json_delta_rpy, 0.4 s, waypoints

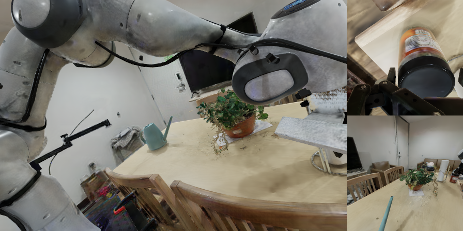R 565 -465 110, 25 -8 -97, 29 96 0, 84. Camera 159 -549 426, 47 85 -22, 75 -52 -40

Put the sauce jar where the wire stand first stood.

{"arm": {"position": {"x": 9.5, "y": -7.5, "z": -7.0}, "rotation": {"roll": -0.6, "pitch": -2.5, "yaw": -0.5}}}
